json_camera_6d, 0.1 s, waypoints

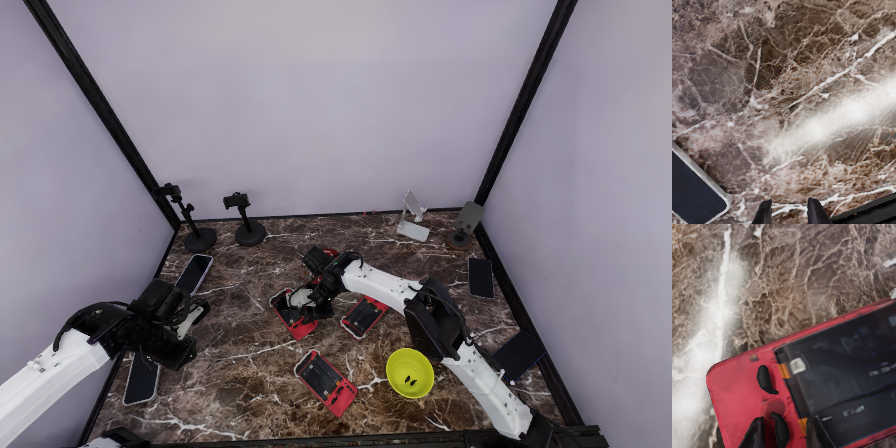R -89 268 854, -51 71 48, -31 -67 68, 25. L -343 301 685, 10 56 82, 91 27 -30, 24. Camera 826, -3 -68 -73
{"right": {"position": [-0.089, 0.268, 0.854], "rotation": [-0.802, -0.199, -0.563, -0.307, -0.671, 0.675], "gripper": 0.025}, "left": {"position": [-0.343, 0.301, 0.685], "rotation": [0.391, -0.781, 0.487, 0.915, 0.271, -0.300], "gripper": 0.024}}

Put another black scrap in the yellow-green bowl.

{"right": {"position": [-0.089, 0.268, 0.854], "rotation": [-0.802, -0.196, -0.565, -0.310, -0.672, 0.672], "gripper": 0.000}, "left": {"position": [-0.343, 0.301, 0.685], "rotation": [0.390, -0.782, 0.486, 0.916, 0.272, -0.295], "gripper": 0.025}}
